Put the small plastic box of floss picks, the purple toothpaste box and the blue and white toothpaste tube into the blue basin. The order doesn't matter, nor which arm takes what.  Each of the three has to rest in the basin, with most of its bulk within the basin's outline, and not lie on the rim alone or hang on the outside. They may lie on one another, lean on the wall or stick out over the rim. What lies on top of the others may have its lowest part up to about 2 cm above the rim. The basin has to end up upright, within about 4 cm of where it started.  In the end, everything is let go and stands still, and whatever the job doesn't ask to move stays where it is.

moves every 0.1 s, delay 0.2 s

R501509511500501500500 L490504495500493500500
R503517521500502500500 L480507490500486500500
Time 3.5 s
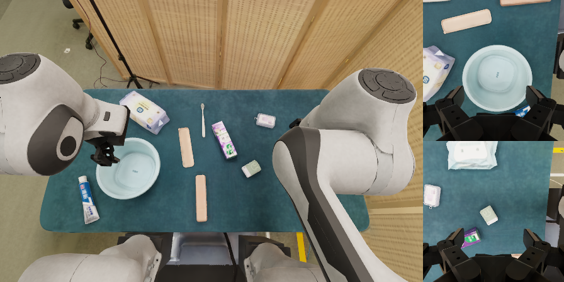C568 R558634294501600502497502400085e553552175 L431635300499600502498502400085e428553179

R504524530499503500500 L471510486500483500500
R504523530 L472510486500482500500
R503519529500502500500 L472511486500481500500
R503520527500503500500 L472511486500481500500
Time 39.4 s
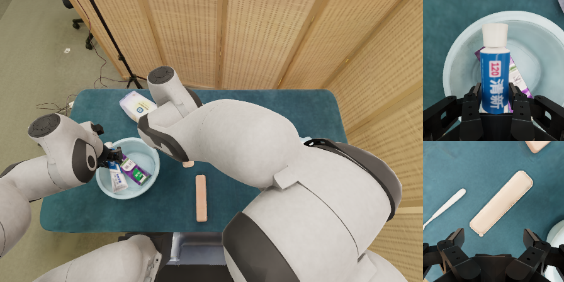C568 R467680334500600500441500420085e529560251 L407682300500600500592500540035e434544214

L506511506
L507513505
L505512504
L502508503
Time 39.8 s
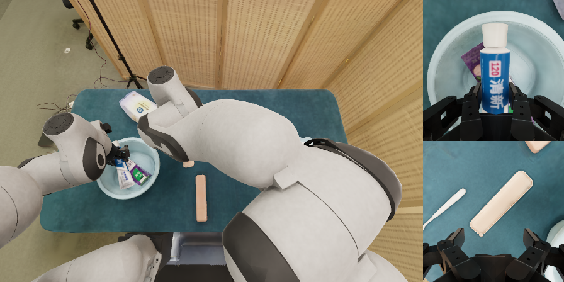C568 R467680334500600500441500420085e529560251 L410686303500600500592500540035e433544220

L502508502
L502506502
L501506502
L500506501
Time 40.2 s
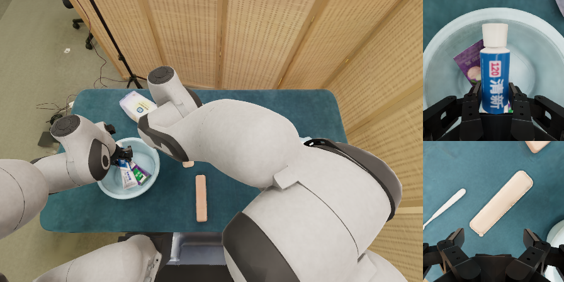C568 R467680334500600500441500420085e529560251 L411689303500600500592500540035e431544224

L500508501
L500506501
L501503501
hold
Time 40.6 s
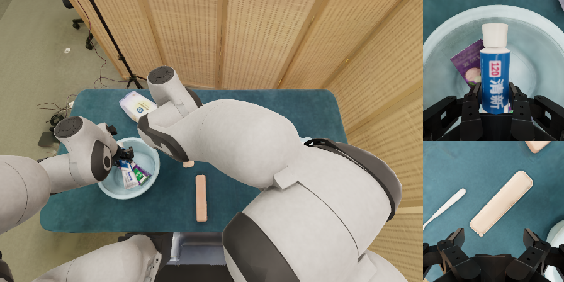C568 R467680334500600500441500420085e529560251 L411691303500600500592500540035e430545226

hold
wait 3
L500501501500500500540
L501501501500500500540
L501500501500500500540
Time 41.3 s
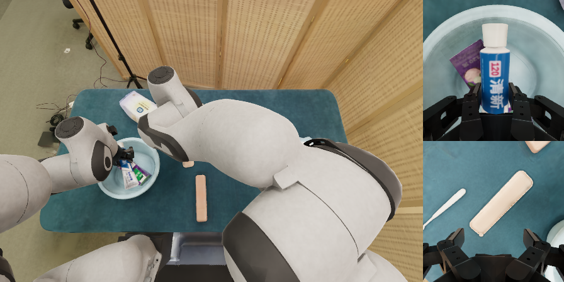C568 R467680334500600500441500420085e529560251 L411691303500600500592500540035e430545227

L500499500499500500540
L499484500499500500533
L499471500499500500524
L500457500500501500516
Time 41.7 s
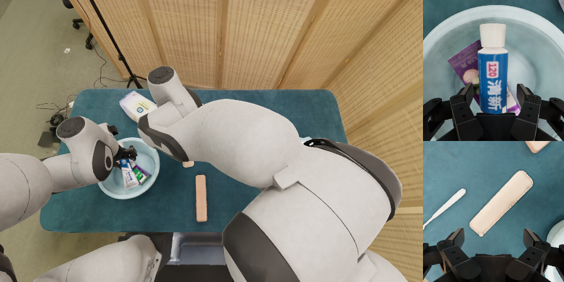C568 R467680334500600500441500420085e529560251 L411691304500600499591500540069e431545224

L502454498500501499507
L502461498
L501467499
L502485499
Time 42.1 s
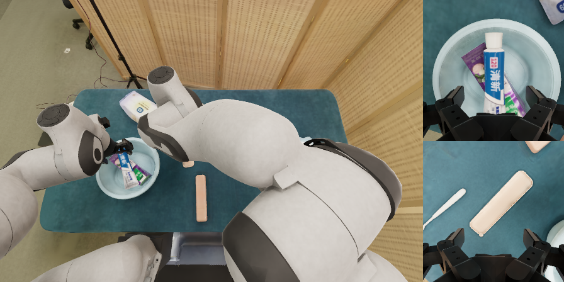C568 R467680334500600500441500420085e529560251 L410673304499600500592501540085e436545211

L502496499
L502502499
hold
hold
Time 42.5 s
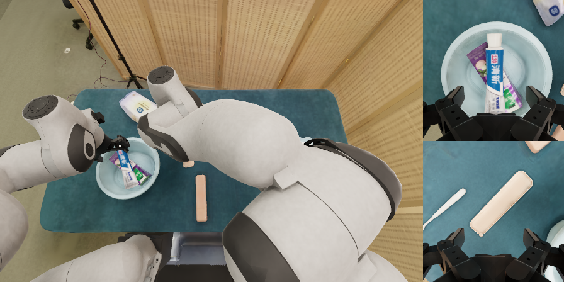C568 R467680334500600500441500420085e529560251 L411669303499600499592501540085e438545206

hold
hold
hold
hold
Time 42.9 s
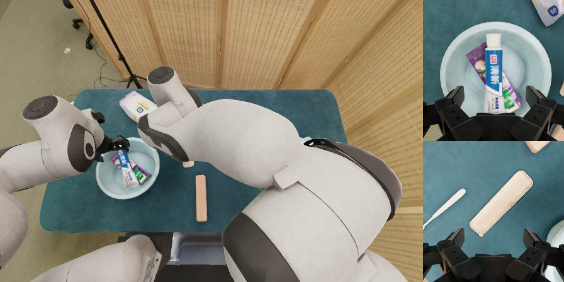C568 R467680334500600500441500420085e529560251 L411669304500600500592500540085e438545206

hold
hold
hold
hold
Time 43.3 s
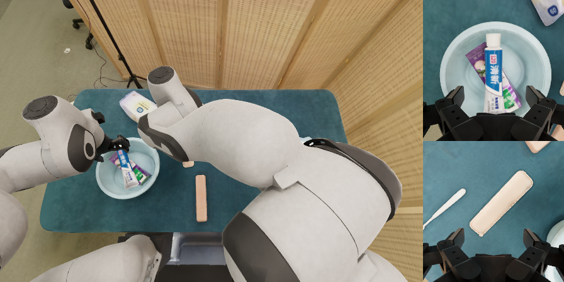C568 R467680334500600500441500420085e529560251 L411669304500600500592500540085e438545206

hold
hold
hold
hold
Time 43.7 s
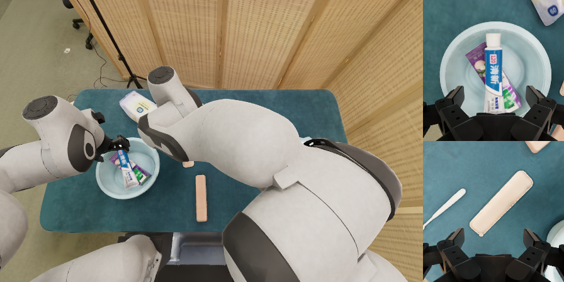C568 R467680334500600500441500420085e529560251 L411669304500600500592500540085e438545206

hold
hold
hold
hold
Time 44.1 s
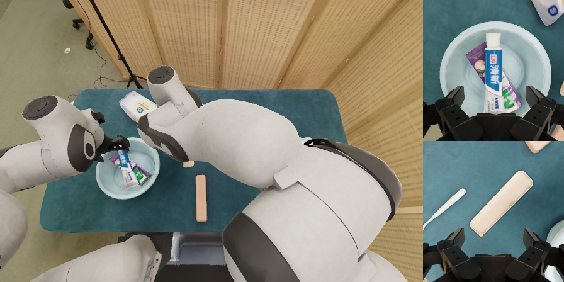C568 R467680334500600500441500420085e529560251 L411669304500600500592500540085e438545206

done
